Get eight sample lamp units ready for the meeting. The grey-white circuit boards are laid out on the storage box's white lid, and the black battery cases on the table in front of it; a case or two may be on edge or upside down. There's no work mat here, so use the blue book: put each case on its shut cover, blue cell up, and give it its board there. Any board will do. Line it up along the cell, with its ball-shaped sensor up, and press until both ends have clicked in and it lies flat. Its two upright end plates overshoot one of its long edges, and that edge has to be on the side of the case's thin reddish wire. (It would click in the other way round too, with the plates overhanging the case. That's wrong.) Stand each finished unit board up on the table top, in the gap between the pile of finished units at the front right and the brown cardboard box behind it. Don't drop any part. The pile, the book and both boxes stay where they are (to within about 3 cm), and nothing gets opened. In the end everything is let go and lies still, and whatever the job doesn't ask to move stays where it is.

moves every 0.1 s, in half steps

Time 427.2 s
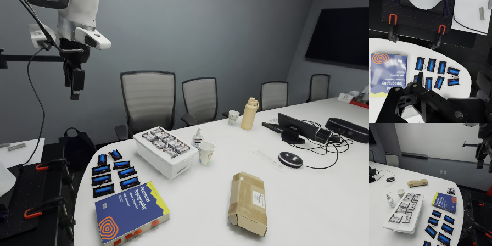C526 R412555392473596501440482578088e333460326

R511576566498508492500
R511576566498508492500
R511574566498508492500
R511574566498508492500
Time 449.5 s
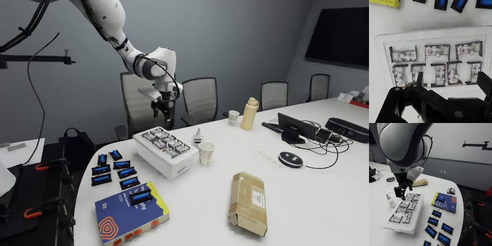C526 R479604456496600501431496573089e409477383

R529504568496496492500
R529516561496496492500
R527526552496498492500
R527530550496498492500
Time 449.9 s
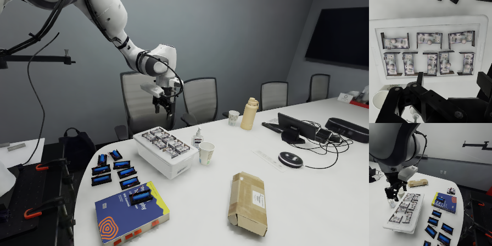C526 R480602465497600502429497570089e409480386

R524532546496498492500
R523510533495500494500
R521490522495500494500
R520488514496502495500
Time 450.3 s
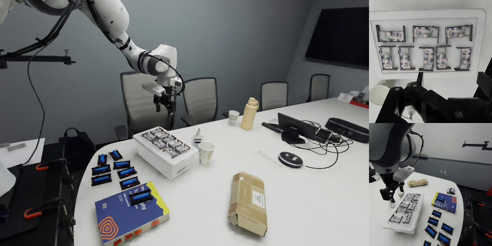C526 R481601469498600502428497569089e410482388

R519494508496502495500
R513504502496502495500
R512510501496502495500
R509510501496502495500
R509510501496502495500
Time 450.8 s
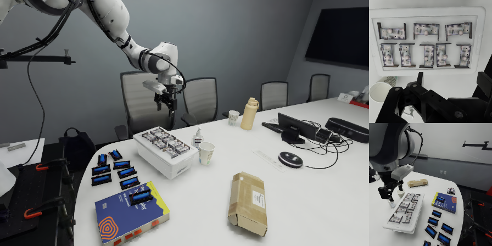C526 R482600469498600502428498569089e410482389

R509510501496502495500
R508510503
R505510503
R504508505
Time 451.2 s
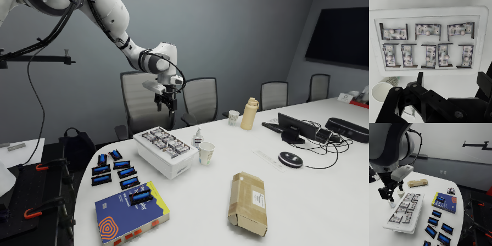C526 R482601469500600500428500570089e410483389

R507506505
R508504503
R506502502
R504500501
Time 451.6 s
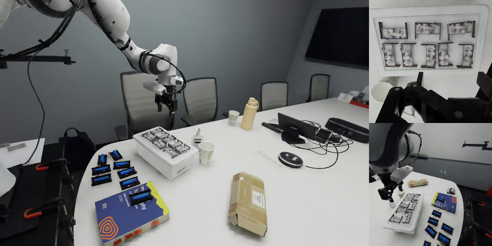C526 R483601470500600500429500570089e411484389

hold
hold
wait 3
R499478494
R502458489
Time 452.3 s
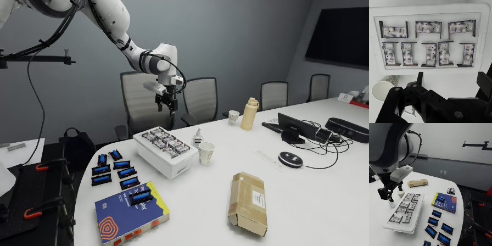C526 R483601470501600500429500570089e410483389

R509464465
R514476441
R514498420
R510518407
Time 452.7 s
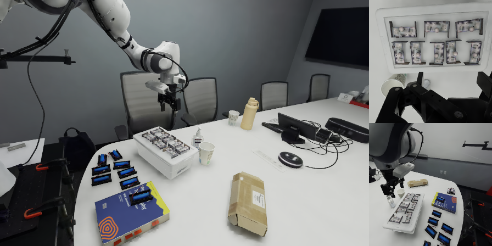C526 R488599464502600500430502571089e411482388

R509530409499498504500
R506536414
R505536419
R503536422
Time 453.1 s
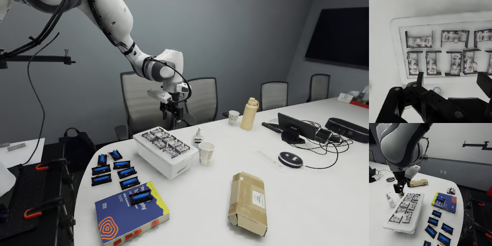C526 R492606452502600498430502572089e413482384

R503538425
R505542426
R506544431
R505544440
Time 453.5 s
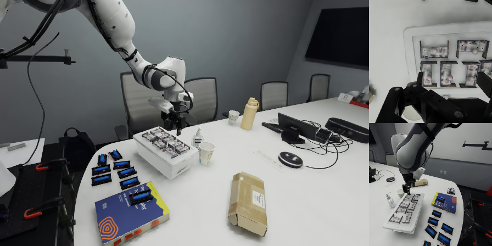C526 R494612443502600498430503572089e415482382

R502538455505498503500
R497536469
R495534479
R493530485502496504500
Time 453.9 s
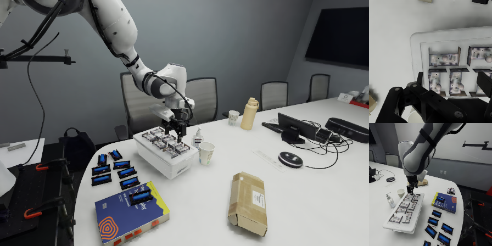C526 R496618437501600498431502572089e417484381

R492528490502496504500
R494524491
R496520492
R497518493
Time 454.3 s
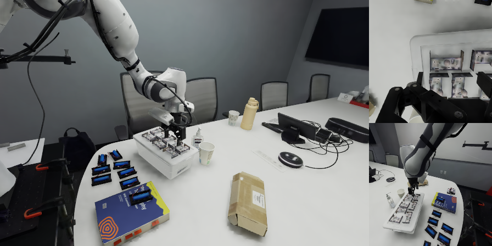C526 R495622436501600498431502572089e418486381

R498518496
R497516498
R497512498
R498508499
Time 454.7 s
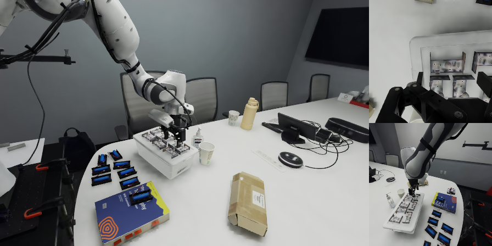C526 R495624435501600498431502572089e419487381

hold
hold
hold
hold
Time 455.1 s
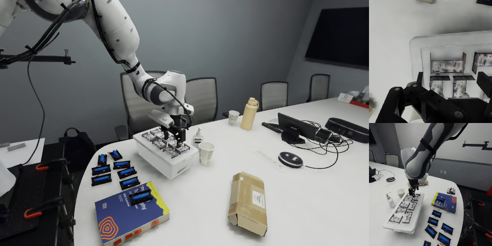C526 R495624435501600498430502572089e419487381

hold
hold
R495500504
R494500505
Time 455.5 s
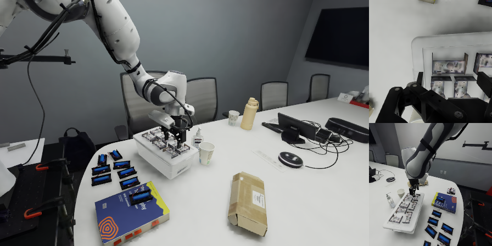C526 R496624435500600499429501571089e419487381

R494500505
R495500504
R501518503
R505534503
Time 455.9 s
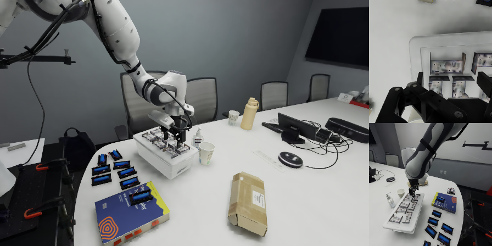C526 R495625435500600499430500571089e419487381

R508534503
R508538503
R509536504
R508532503
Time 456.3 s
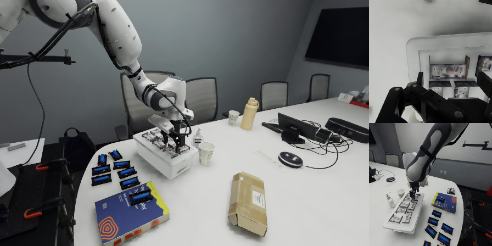C526 R495630435499600500430500571089e421490382

R509526501
R509522501
R509520501
R509516501
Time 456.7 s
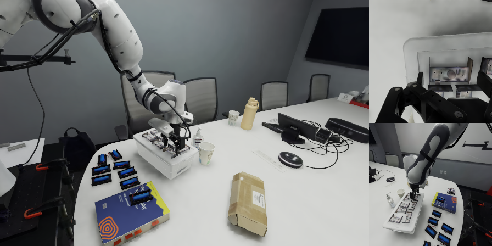C526 R495634436499600500430500571089e422493383

R507510500
R507504497
R503500495
R500496493
R499496494
R499496494
R499498494
R497498493
R497498493
R497498493
R499496494
R499496494
R500496493
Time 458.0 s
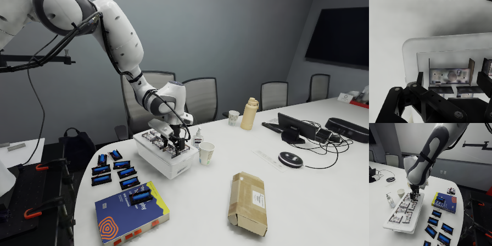C526 R495635436499600500430499571089e423494383

R499496494
R499496497
R498494499
R498494499
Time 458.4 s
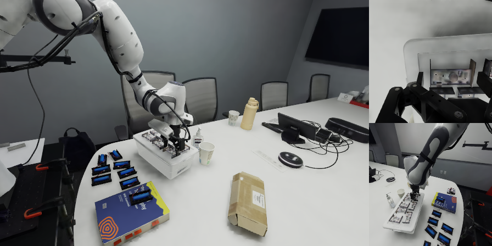C526 R495635435500600500430500571089e423493383

R498494499
R499496497
hold
hold
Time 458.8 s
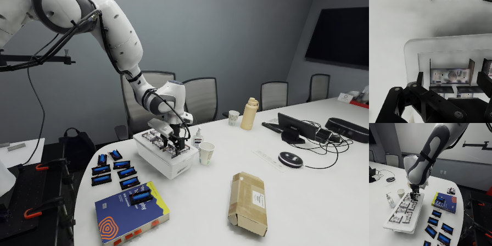C526 R495634435500600500430500571089e422493383

hold
hold
R500500500502500501460
R500500500502500501460
R500500500502500501460
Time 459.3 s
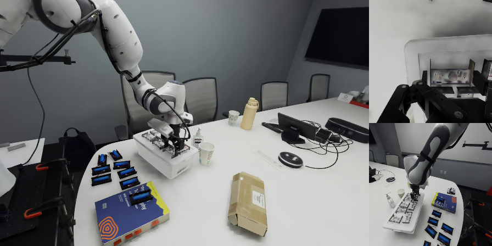C526 R495634435500600499430500571073e422493383

R500500500502500501460
R498478496502504501460
R497456491502508501460
R488448475502526501460
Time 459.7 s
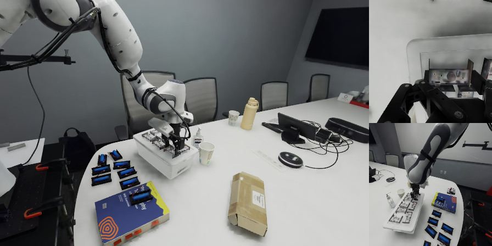C526 R496632434501600500430501572070e422491382

R476448461502542501490
R466460450501554503490
R460472446501560503490
R461482447502562501490
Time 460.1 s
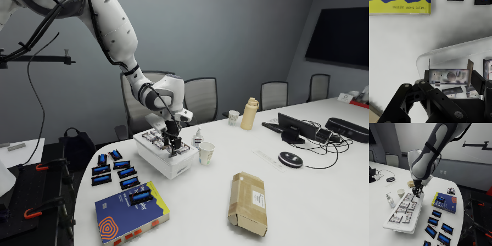C526 R493627426500600499448501586070e418484379

R463488451502562501490
R465490452503562499490
R466492455503562499490
R468492454503564499490
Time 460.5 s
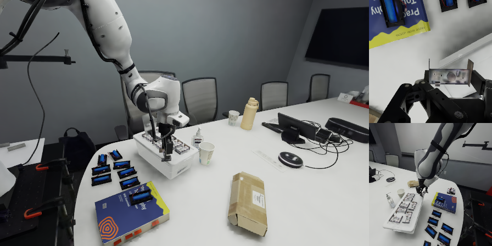C526 R488626418499600499474501597070e415480378

R467492456501564498490
R468492454501564498490
R469492457501562498490
R469492457503562499490
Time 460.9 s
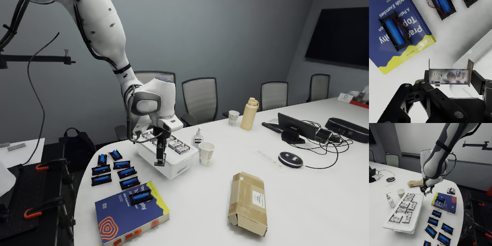C526 R484626409499600499503501600070e412477377

R469492457503562499490
R472490456503564499490
R472490456502564497490
R473490457502562497490
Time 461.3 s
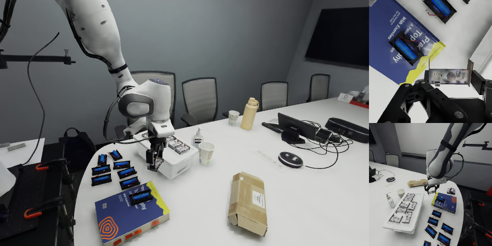C526 R480626401499600499532501595070e410474375

R473492457502562497490
R473494457501562498490
R475494459501562498490
R475498459501562498490
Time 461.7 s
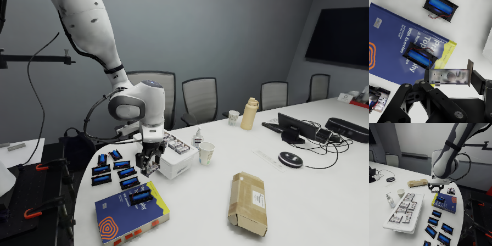C526 R476627392499600499557502582070e407472374

R477500460502562497490
R477510460504564498490
R478516458504564498490
R481532460501560498490
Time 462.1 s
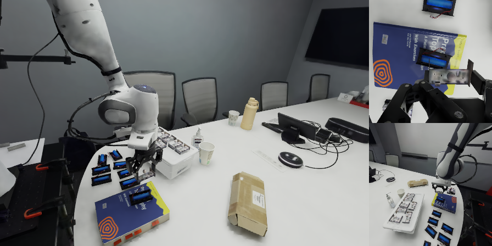C526 R471629385498600499578502562070e407471374

R485542465501552498490
R494544474501542498490
R502550487501530498490
R508552498501520498490
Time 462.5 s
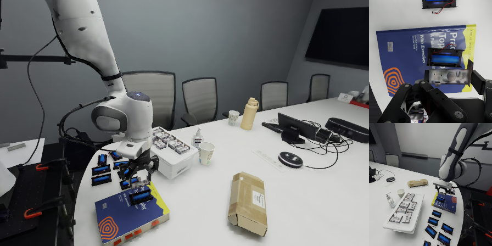C526 R468633379498600499588502547070e409473374

R512550508501516498490
R515546510501512498490
R518542512502512497490
R520538514502510497490
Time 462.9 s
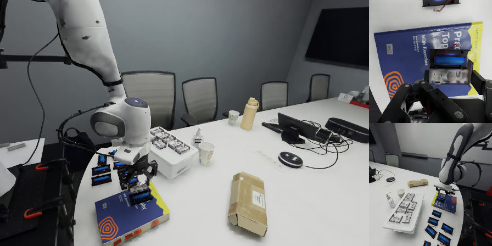C526 R466638378499600499590502545070e412475375

R520532514504510498490
R521532515503508499490
R521532515503506499490
R521530515503506499490
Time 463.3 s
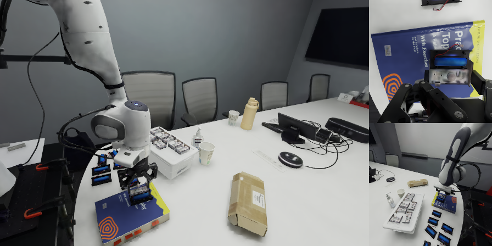C526 R467640378499600499590502543070e414477375

R520528516504506498490
R520522516502506497490
R519518515
R519516515
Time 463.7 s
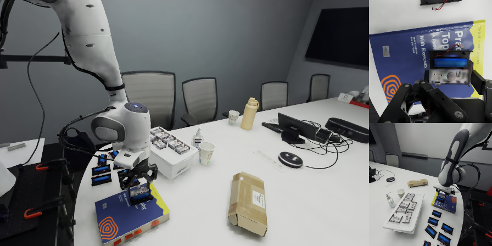C526 R467641378499600499590501543070e415478375

R519516515
R515514513
R512512508
R506508502
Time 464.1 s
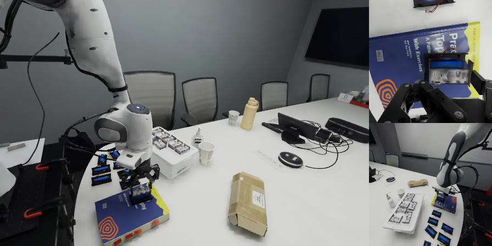C526 R469643380500600500591500541070e416480376

R503504499
hold
R498496499
R498494499
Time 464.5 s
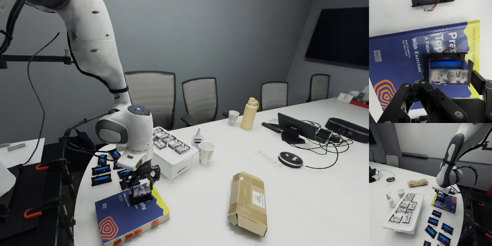C526 R469644380500600500591500541070e417481376

R497494501
R497494501
R497494501
R497494501
R497494501
R497494501
R500506500500498500490
R500516500500496500490
R500524500
R501532498
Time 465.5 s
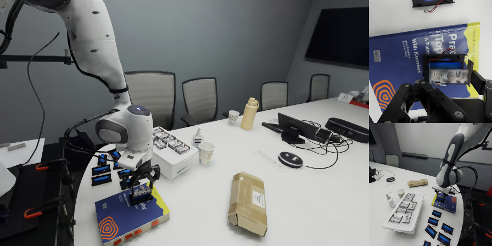C526 R469644381500600500591500542070e417481376

R501540496
R502544497
R505550496
R507552497
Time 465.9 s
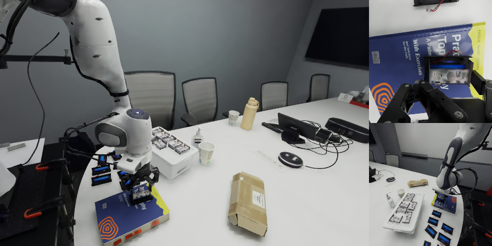C526 R468648380500600500590500543070e419483375

R508558498
R507562500
R508554498
R500500500
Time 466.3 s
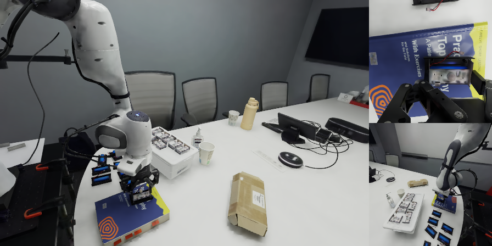C526 R468649381500600501590499543070e420485375

R500500500
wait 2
R499482497
R499464494
R498466496
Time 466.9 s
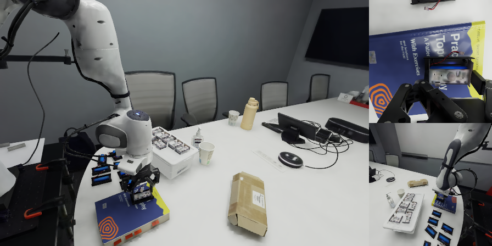C526 R470648380501600500590499543070e420484376

R493472495
R488482497
R487490494
R487494494497502505490
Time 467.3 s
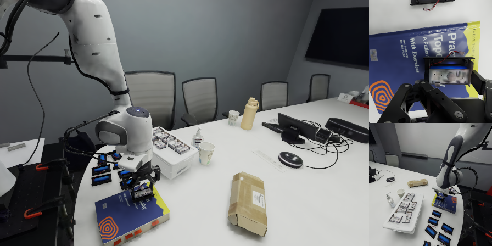C526 R470646380501600500590499543070e418482376

R489494495
R492494497
R494494501
R497496501
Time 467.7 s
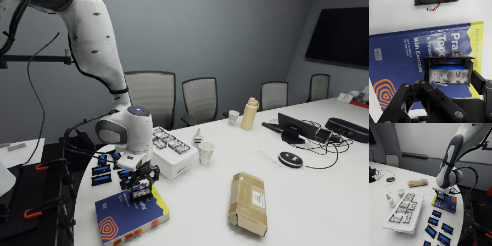C526 R469645380500600499590501543070e417482377

hold
hold
hold
hold
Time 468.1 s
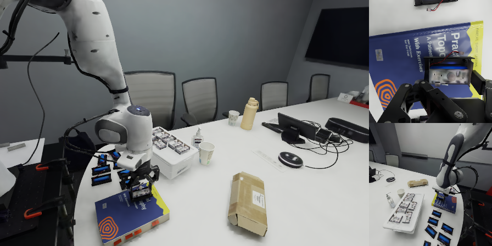C526 R468645380500600499591501542070e416481377

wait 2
R513486495500490500490
R526468491500482500490
R550466481500468500490
R570468473502456501490
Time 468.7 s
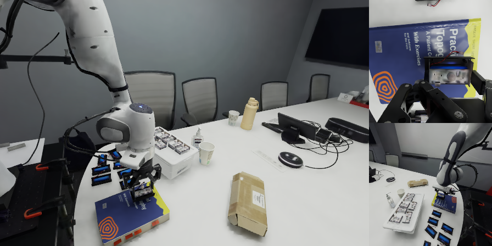C526 R472641378499600499587501549070e416480375

R585482468502446501490
R591496463502444501490
R596508459502442501490
R598518460502440501490
